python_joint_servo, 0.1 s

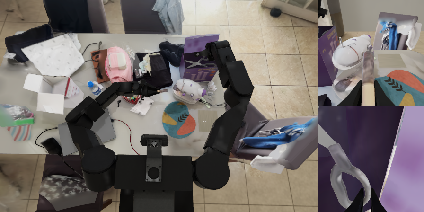R joints -86 26 91 -36 4 59 4, 683 -319 192, 46 -5 -89, 87 20 44, 9. L joints 48 -33 -61 82 54 -49 -5, 422 -5 201, 0 -99 -13, -100 0 0, 15. Camera 2 -17 1172, 32 0 -95, 2 -100 0
right.servo_j([-1.497, 0.447, 1.586, -0.635, 0.077, 1.030, 0.070])
right.gripper.move(0.009)
left.servo_j([0.831, -0.568, -1.061, 1.438, 0.936, -0.851, -0.088])
left.gripper.move(0.015)

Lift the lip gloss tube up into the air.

right.servo_j([-1.482, 0.404, 1.610, -0.583, 0.095, 1.047, 0.073])
right.gripper.move(0.000)
left.gripper.move(0.010)
